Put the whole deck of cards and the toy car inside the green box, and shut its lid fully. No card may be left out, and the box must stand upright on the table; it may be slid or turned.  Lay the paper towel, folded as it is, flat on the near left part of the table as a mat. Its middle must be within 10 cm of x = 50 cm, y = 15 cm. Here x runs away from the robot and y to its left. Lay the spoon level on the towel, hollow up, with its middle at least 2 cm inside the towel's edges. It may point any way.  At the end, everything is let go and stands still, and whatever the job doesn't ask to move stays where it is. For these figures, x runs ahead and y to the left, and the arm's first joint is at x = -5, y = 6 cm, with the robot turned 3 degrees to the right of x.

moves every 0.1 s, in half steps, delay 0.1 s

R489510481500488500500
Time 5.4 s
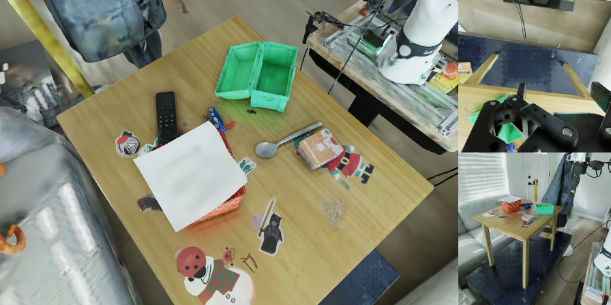C564 R583591378497600495574498433088e676542455

R477520462500476500500
R453540419503452500500
R431558385503432500500
R413570361506418500500
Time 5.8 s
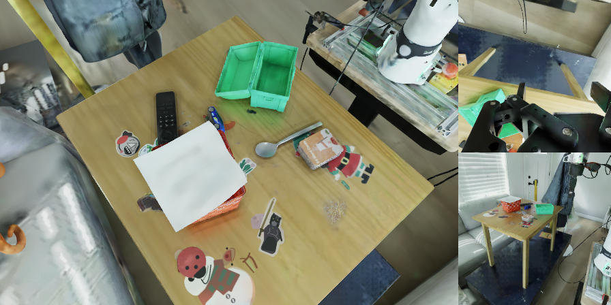C564 R580595370497600494585499447088e670538452

R401574350507412499500
R393572347508410501500
R388570345508408501500
R387568344508408501500
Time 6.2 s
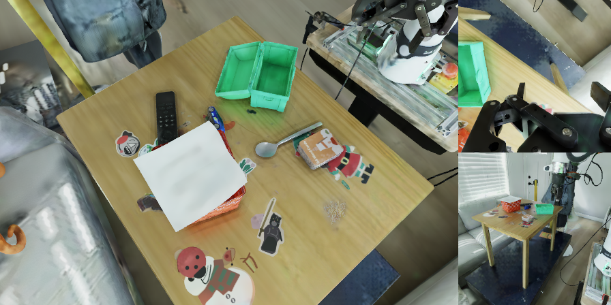C564 R569607349500600495599500488088e651530439

R387566344507408502500
R392560352507414502500
R400556361505422503500
R418542388504438502500
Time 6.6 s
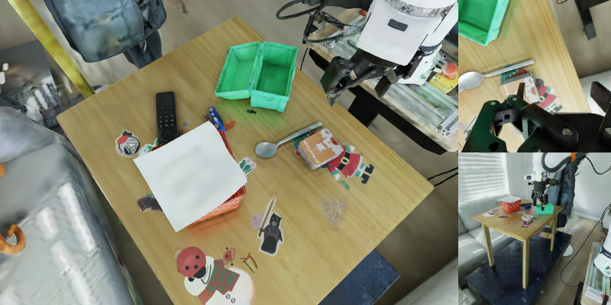C564 R556618329501600499595500531088e635528420

R434528409501452502500
R454510439498470501500
R469496461496482501500
R482490476496490501500
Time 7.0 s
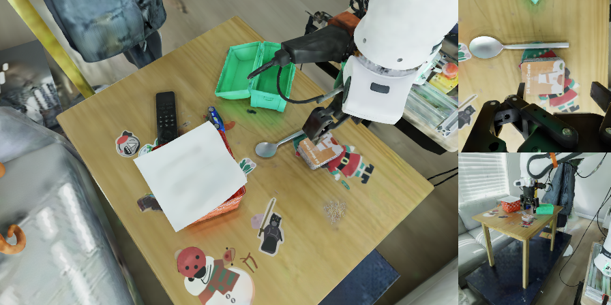C564 R549623320500600502587499549088e627530408

R488486484496494501500
R492488488
R492490488
R495494491
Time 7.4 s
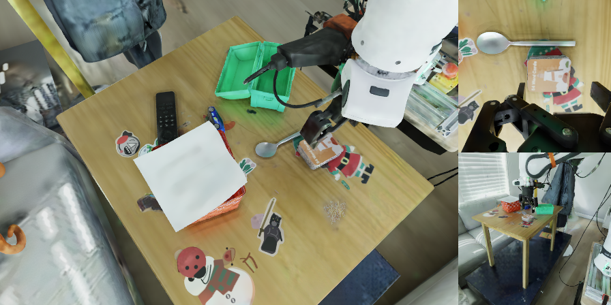C564 R548622319499600501586500550088e626530407

R496498493
R498500494
R499502496
hold
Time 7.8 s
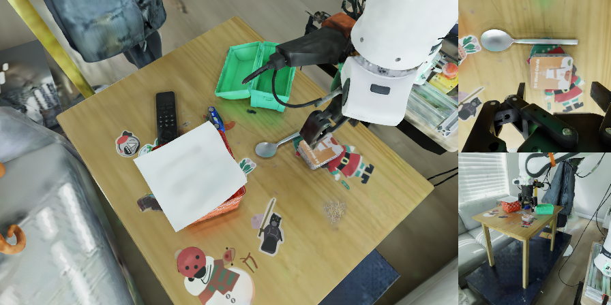C564 R548621318500600500586500551088e626530407

hold
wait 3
R500514503500502500500
R498528504500504500500
R495554504
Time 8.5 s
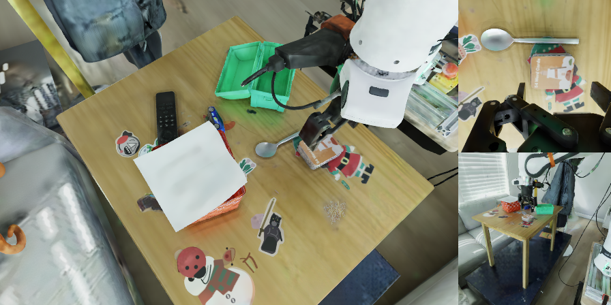C564 R547622318500600500586500551088e625531406

R497576505
R500582506
R502578506
R504560507
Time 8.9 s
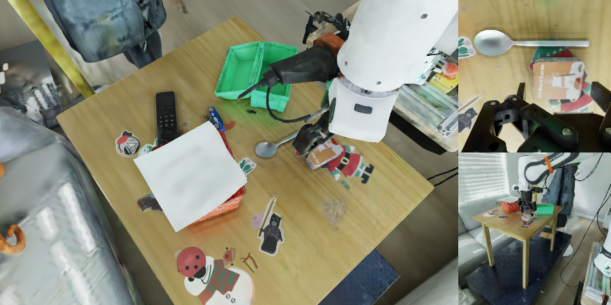C564 R546633318500600501587500550088e623532404

R504542507
R505524509
R505512509
R505504509
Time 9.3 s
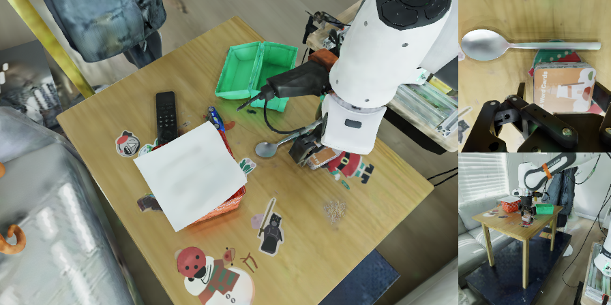C564 R546638318500600501587499550088e622533402

R505502509
R507502508
R507502508
R505500509
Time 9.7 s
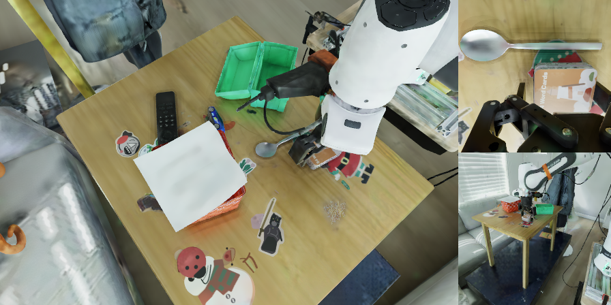C564 R546638318500600501587500550088e622533402

R505496506
R504494505
R504494502
R503498500
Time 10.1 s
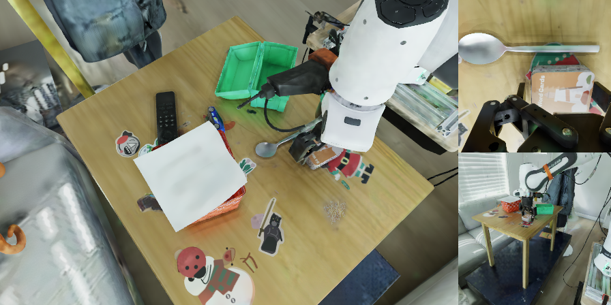C564 R547638319500600500587500550088e623532403

hold
hold
hold
hold
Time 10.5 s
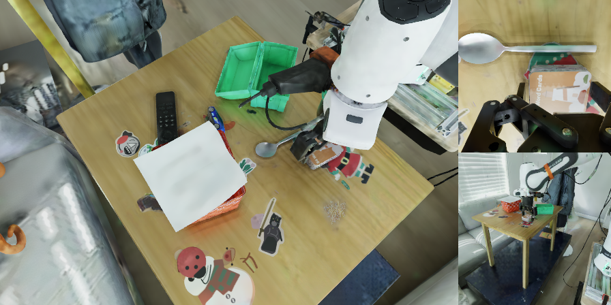C564 R547638319500600500587500550088e623532403

hold
hold
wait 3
R499502498500502500460
R499502498500502500460
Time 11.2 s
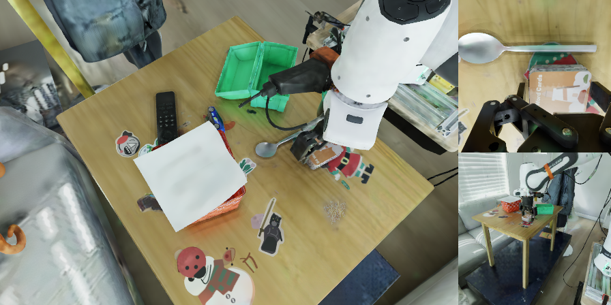C564 R547638319500600500587500550085e623532403

R499502498500502500460
R499502498500500500460
R499502498502500499460
R499502498502500499460
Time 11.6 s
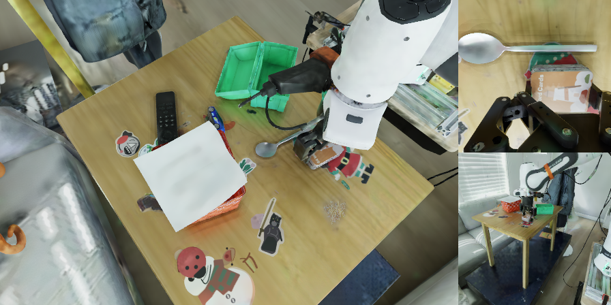C564 R547638319500600500587500549071e623532403

R499480498502500499460
R499458498
R492414512502494499490
R488372529502488499490
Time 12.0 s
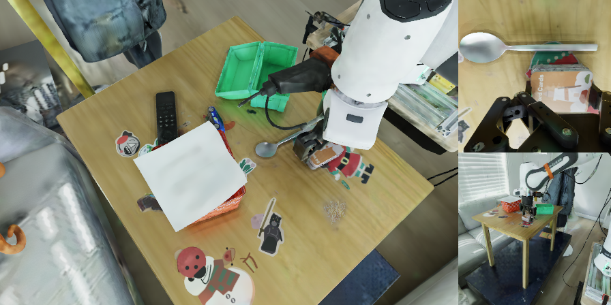C564 R546635318499600500587501549071e624532405

R468376579502458499490
R448396625502430499490
R432430663502410499490
R425454682504402499490
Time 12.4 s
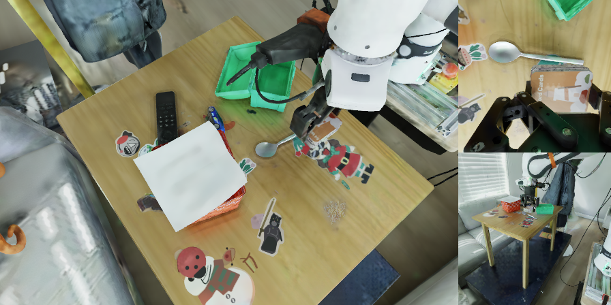C564 R539621329500600498572502569071e625530410

R436470673504406499490
R450478658504412499490
R469480623504428499490
R484482594504442499490
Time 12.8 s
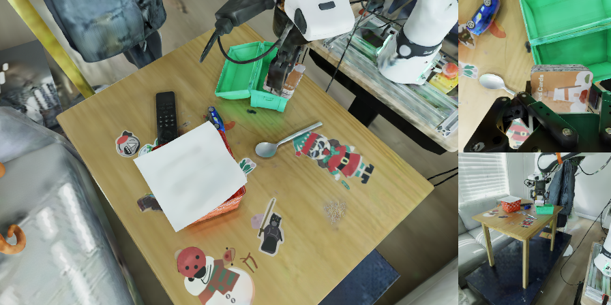C564 R527618352500600498539502592071e626529416

R500484558504462499490
R510486536504476499490
R514486525504484499490
R514486522504488499490
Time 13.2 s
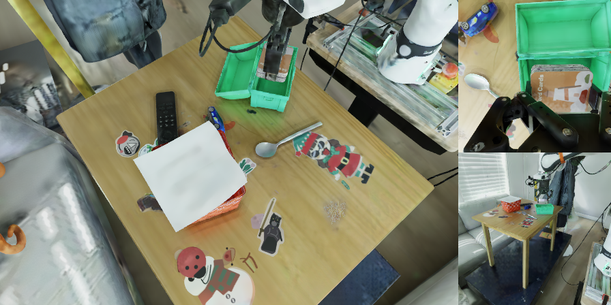C564 R525618356500600498527502596071e627529418

R514486522504490499490
R513488518503492500490
R511490512
R507496505
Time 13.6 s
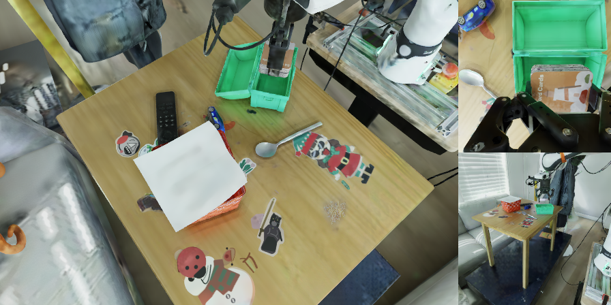C564 R526616359500600500523500597071e628528419

hold
hold
R497504497
R496502498
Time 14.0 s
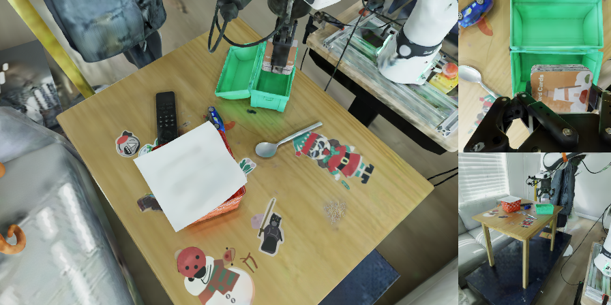C564 R527616359501600500522500598071e628528420

R494502500
R494502500
R496502498
R495500497
R495500497
R495500497
R494510500501504502490
R491518502
R491534502
R493546501
R494556500
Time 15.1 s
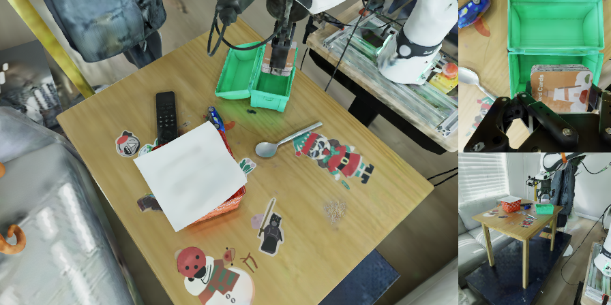C564 R527619360501600501522499597071e628528420

R494562500
R496566498
R496568498
R497558500
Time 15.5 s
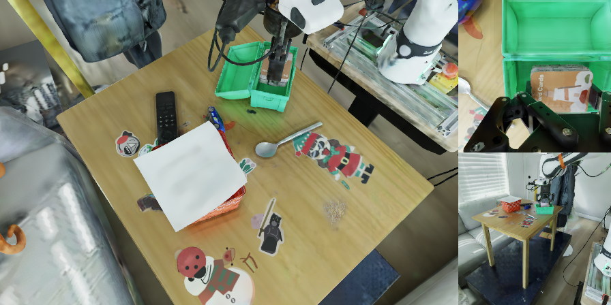C564 R526628360501600502522498597071e626529418

R497548500
R496528498496504501490
R497514497496504501490
R497504497496504501490
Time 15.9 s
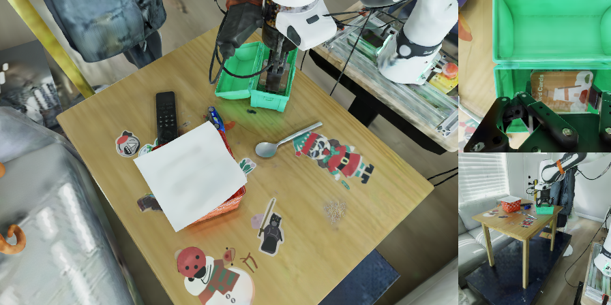C564 R526634360501600502523497597071e625529416

R498502494494504502490
R498502494494504502490
R499502496496504501490
R500502497496504501490
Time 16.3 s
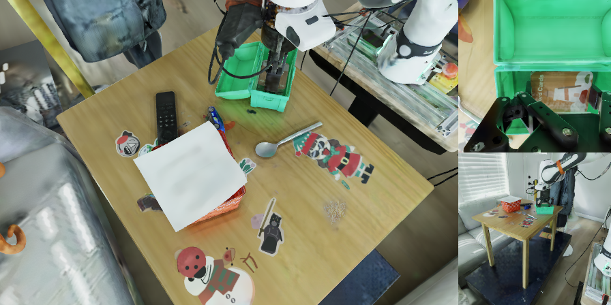C564 R526634360500600502523498597071e625529416

hold
hold
hold
R504498499
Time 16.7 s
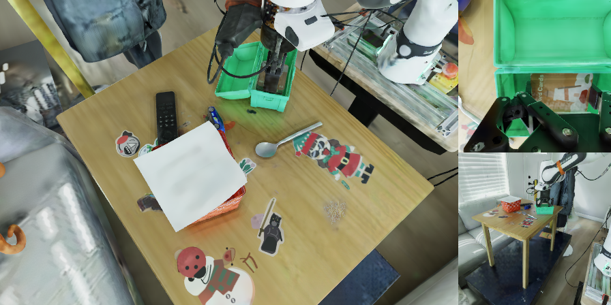C564 R526634360500600501524500597071e625529416

R504496499
R504496499
R504496499
R504498499
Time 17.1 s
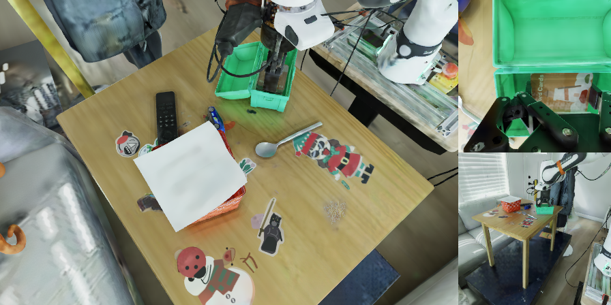C564 R526634360500600500525500597071e625529417

hold
hold
hold
hold
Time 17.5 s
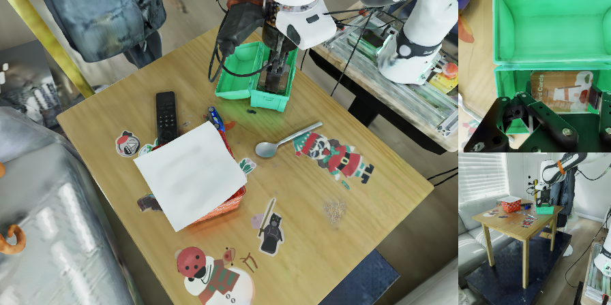C564 R526634360500600500524500597071e625529417

hold
hold
R497500503500500500514
R497500500500500500508
R497500500500500500508
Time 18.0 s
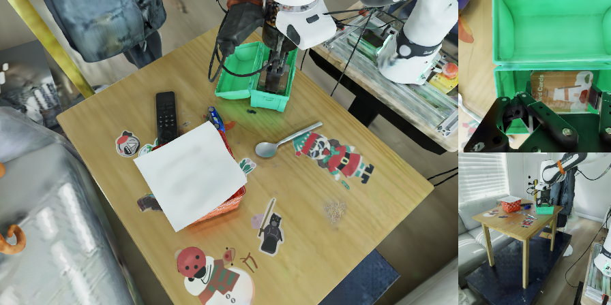C564 R526634360500600500525500597078e625529417

hold
R499478498
R499458498
R497408500
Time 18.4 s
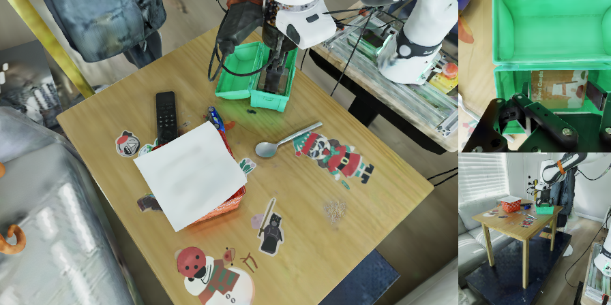C564 R526633360499600499524501597079e626529418

R498366501
R477368486503524497500
R454388469505546496500
R424442444506572495490
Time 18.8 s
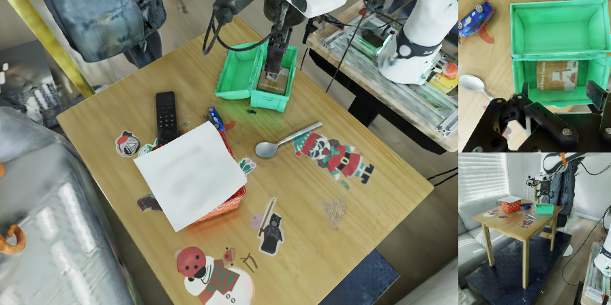C564 R524614358497600497533504594079e626529418

R402490424506590492490
R383526409505600490486
R372542402506602489494
R377540408508596491491
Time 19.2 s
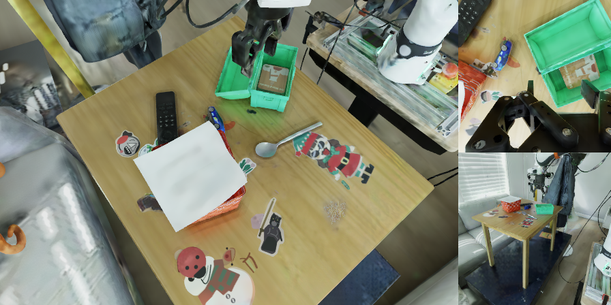C564 R511611347497600496573505568062e618533409

R387532416506588492500
R410522433505568493495
R428512448506552495500
R452504470506532495500
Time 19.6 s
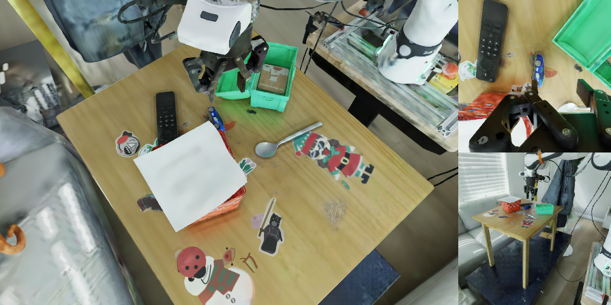C564 R498616336498600497593503536056e605541397

R473500484506518495500
R485500492505508496500
R492500497505504496500
R496502498505502496500
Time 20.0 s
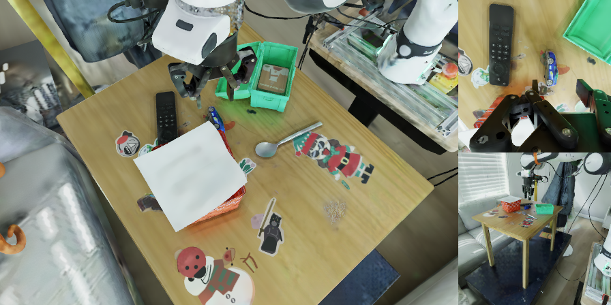C564 R495616334498600497596502529056e601544394

R497502500506500495500
R496504498
R495504497
R496502495
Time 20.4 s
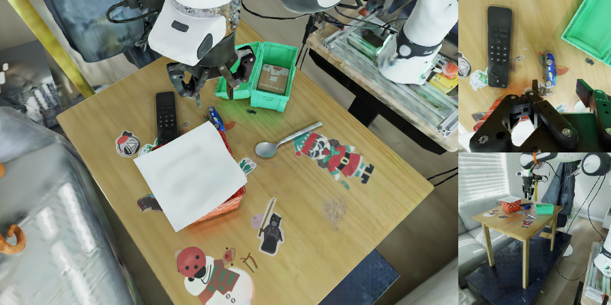C564 R495616335501600499596499528056e600546393

hold
R502496499
R504496502
R503496503
